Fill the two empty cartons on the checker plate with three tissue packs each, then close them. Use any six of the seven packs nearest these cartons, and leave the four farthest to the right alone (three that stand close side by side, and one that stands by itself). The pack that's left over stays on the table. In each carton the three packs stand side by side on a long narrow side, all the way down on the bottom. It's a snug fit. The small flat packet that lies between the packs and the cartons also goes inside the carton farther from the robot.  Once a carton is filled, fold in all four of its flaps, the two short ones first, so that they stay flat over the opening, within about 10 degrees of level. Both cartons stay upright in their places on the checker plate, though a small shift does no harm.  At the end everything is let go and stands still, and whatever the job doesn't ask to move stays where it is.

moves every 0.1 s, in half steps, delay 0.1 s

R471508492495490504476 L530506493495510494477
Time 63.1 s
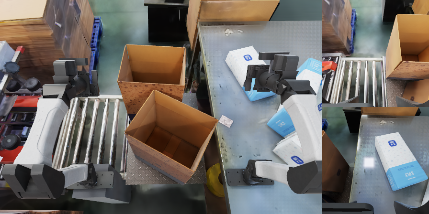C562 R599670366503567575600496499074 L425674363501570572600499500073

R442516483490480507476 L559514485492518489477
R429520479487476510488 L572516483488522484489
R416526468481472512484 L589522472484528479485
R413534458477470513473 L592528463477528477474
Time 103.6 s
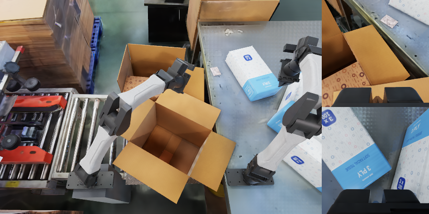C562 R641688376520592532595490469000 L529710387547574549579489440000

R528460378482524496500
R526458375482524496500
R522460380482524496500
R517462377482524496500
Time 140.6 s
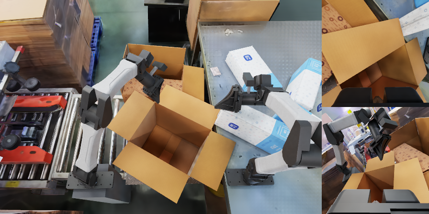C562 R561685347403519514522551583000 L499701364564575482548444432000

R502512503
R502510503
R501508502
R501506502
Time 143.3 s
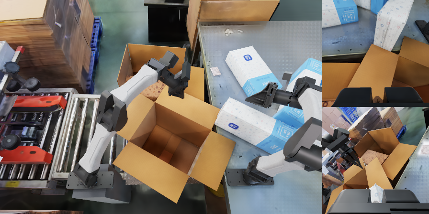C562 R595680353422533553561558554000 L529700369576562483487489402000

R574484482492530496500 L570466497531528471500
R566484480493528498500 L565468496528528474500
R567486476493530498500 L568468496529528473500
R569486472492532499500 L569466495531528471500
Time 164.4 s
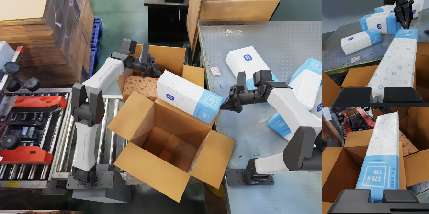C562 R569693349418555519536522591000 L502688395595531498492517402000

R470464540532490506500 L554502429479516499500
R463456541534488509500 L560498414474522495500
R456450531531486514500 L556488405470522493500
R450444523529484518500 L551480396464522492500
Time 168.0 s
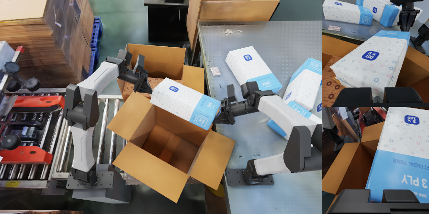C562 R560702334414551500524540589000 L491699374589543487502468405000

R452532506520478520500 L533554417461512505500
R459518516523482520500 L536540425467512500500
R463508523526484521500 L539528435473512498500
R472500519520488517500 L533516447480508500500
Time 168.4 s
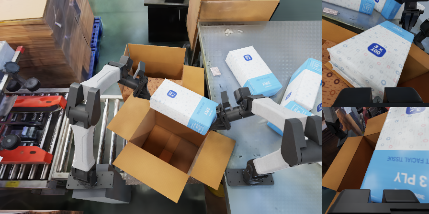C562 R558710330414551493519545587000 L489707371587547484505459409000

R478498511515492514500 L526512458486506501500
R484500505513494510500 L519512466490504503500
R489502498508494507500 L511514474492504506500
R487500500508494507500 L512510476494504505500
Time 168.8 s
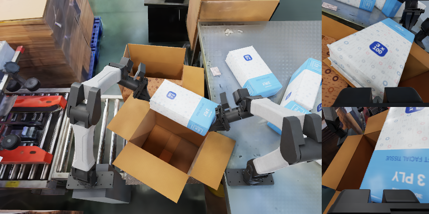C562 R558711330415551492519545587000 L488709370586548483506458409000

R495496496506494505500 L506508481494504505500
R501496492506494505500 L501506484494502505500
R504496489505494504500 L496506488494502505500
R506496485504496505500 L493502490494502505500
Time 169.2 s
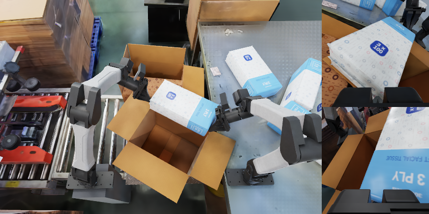C562 R558712329415551491517544588000 L488710370585550483506458410000

R509494486 L491498494
R511494482500496503500 L490494500
R512494476 L488496504500500503500
R509496476 L488502501
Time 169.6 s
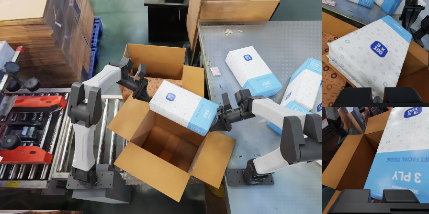C562 R560711330414550492517543589000 L487709370584550481506457410000

R506496481 L492506499
R502496483 L496506498
R502496486 L498506497
R500496487 L498506497
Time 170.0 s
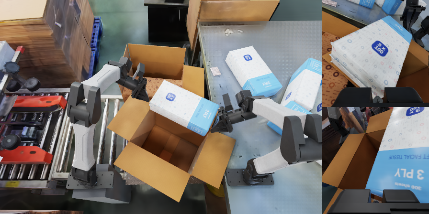C562 R560711328414550491516543589000 L486709370585550482506457410000

R500496487 L498506497
R500498490 L498506497
R500498493 L499506498
R501498494 L499506498
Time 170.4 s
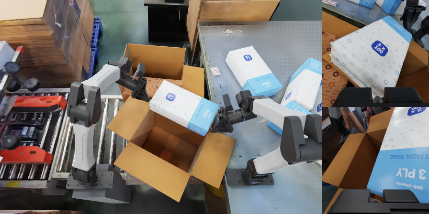C562 R561711328414550491515543589000 L486709370584550481506457410000

R499500496 L499506498
R499500496 L499504498
hold
hold
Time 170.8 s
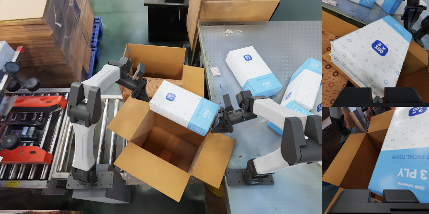C562 R561711327414550490515543589000 L486709370584550481506456410000

hold
hold
hold
L514496489
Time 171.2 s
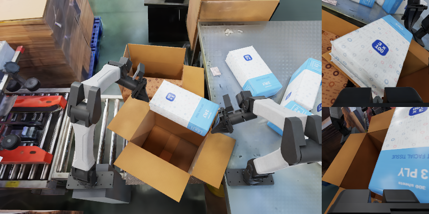C562 R561711327414550490515543589000 L486709370584551481507456410000

L528490481
L525490483
L529482485502502496500
L528472491507502492500
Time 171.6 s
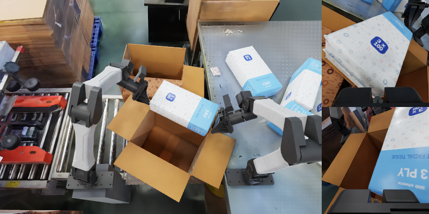C562 R561711327414550490515543589000 L487712367583552479508453412000

L530472493507502492500
L530472490507502492500
L531470491508504491500
L528468491510504493500
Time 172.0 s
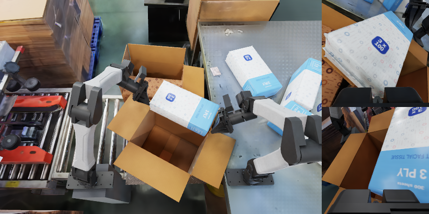C562 R561711327414550490515543589000 L487712367583552479508452413000

L522470499510504493500
L515470504510502493500
L510472507511502494500
L507472510511502494500
L502472513511502494500
L496474515511502494500
L495474516511500494500
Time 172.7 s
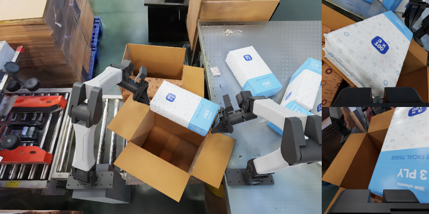C562 R561711327414550490515543589000 L487712367583552479508453412000

L500476513509500496500
L500476513508500494500
L500476513508500494500
L501476512508500494500
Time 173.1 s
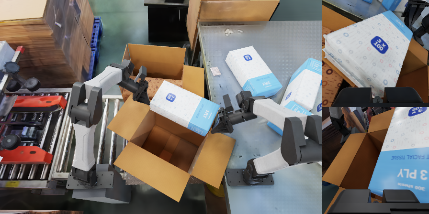C562 R561711327414550490515543589000 L487712367583552479507454412000

L501476512506500495500
L501476512506500495500
L501476512506500495500
L500482507505500496500
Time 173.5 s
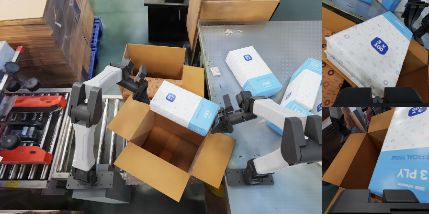C562 R561711327414550490515543589000 L487711368583552480507455411000

L501486502
L503488500
L504488499
L504488499
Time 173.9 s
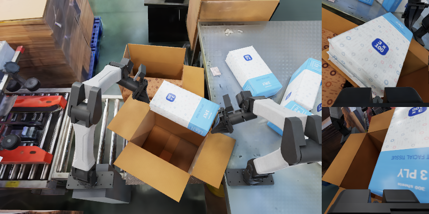C562 R561711327414550490515543589000 L487710369583552480507456411000

L504490499
L503490500
L503492500
L503492500
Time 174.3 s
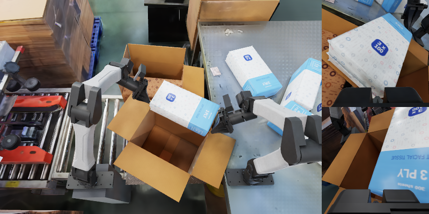C562 R561711327414550490515543589000 L487710369584551480506455411000

L502494499
L500494500
hold
hold
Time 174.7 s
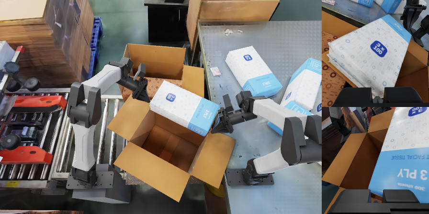C562 R561711327414550490515543589000 L487709369584551481506456410000

L502504499
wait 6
R516484491497502500500 L486488508
R528468481 L474472515497498500500
R527460499512494496500 L479462506508504501500
R517460525528484491500 L488466491516512505500
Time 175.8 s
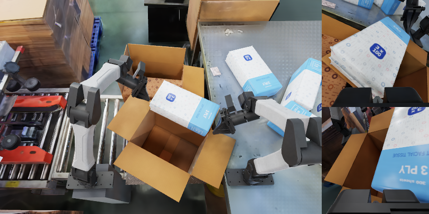C562 R563709325414550491517546587000 L486705371584551482506458409000

R505464549540474487500 L499476468522520509500
R505470559547472482500 L503474465530522513500
R501476557549468478500 L508476461535526516500
R501480557547470477500 L509486458536526518500
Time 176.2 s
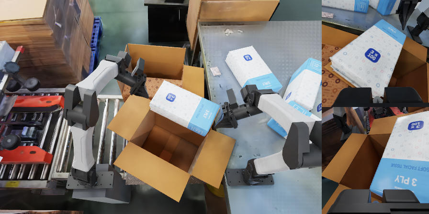C562 R563702331416554492510530595000 L486698369583553483499470405000

R499480561549470475500 L503502460534526519500
R497478562549470475500 L497514460533526520500
R497478565549470475500 L495522466534528522500
R495480566548470474500 L496522468537528522500
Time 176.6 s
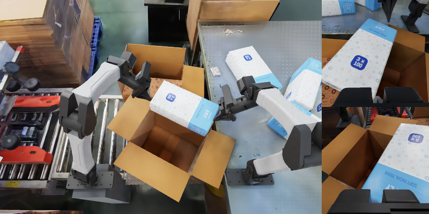C562 R561698339423563494497507600000 L489694361577561481486488402000

R492484566547468472500 L494526469538530524500
R490488566545468471500 L491530469539532525500
R490496566541468469500 L489536473542532526500
R490502566540470467500 L486544475542534526500
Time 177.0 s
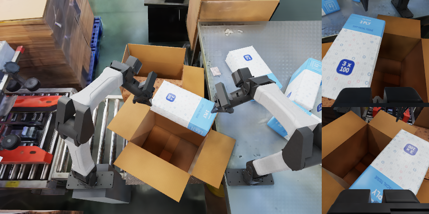C562 R559693346431572497482487598000 L490695354568570480470501405000

R488504567539470465500 L483550478541534527500
R487504565541470464500 L482552483541536527500
R484506568541468464500 L480554483542538529500
R484506568539470465500 L478556481540538530500
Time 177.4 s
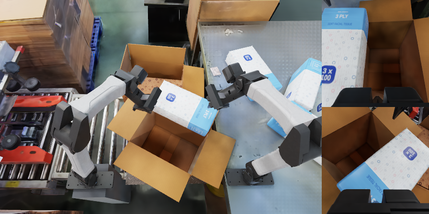C562 R556693352442581499466476591000 L488701347556580480453511412000

R480508570539470465500 L474556482539538528500
R478506570539470465500 L474556485537540529500
R473504571539470465500 L470556487536540528500
R469502571540470467500 L470554487536542528500
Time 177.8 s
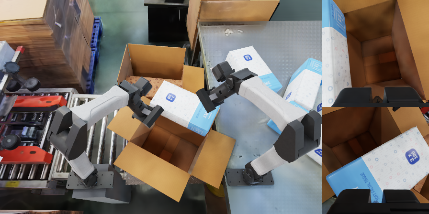C562 R552694357454589503449471581000 L485709340542589481435515425000

R466502571541470469500 L468552487536542528500
R465502569540470470500 L466550488536542528500
R461498567540470470500 L467550490533542527500
R456496568540470470500 L466550491533544527500
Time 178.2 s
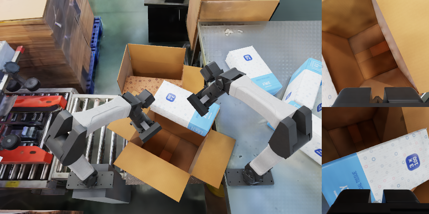C562 R548695361464593508436469571000 L481715335529594484421514440000

R452496566540470470500 L464550492533544527500
R450496563540470470500 L463548491533544527500
R450500560539472473500 L464550492531544527500
R452502556536474475500 L468550497528542524500
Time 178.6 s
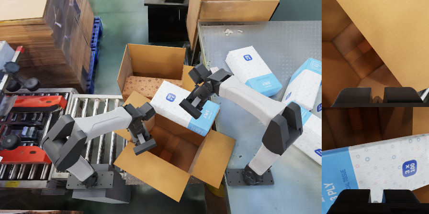C562 R541695366476595518422470554000 L475723328513599490408508463000

R459500551531480479500 L475542504524532519500
R469506546523486487500 L487538512520520510500
R480510540518492494500 L500534520516512505500
R484514535513496498500 L504534522513506500500
